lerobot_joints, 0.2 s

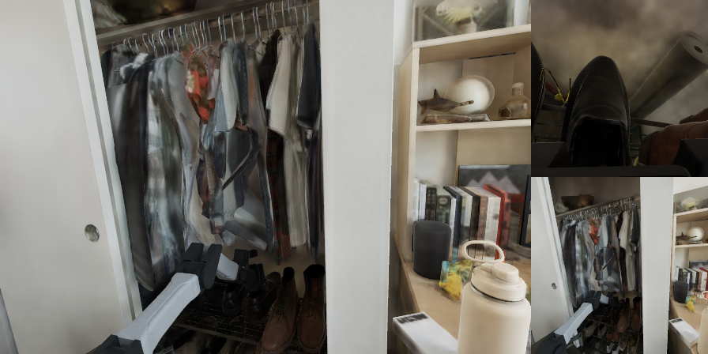R joints 20 176 132 9 15 -15, 647 178 -167, 83 3 -55, 27 -89 36, 34. Camera -111 -440 492, 79 59 -18, 59 -80 -6
{"j1.pos": 20.1, "j2.pos": 175.8, "j3.pos": 131.6, "j4.pos": 9.2, "j5.pos": 14.8, "j6.pos": -14.9, "grip.pos": 46}

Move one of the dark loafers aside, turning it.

{"j1.pos": 19.4, "j2.pos": 175.8, "j3.pos": 130.8, "j4.pos": 9.5, "j5.pos": 13.2, "j6.pos": -15.1, "grip.pos": 47}
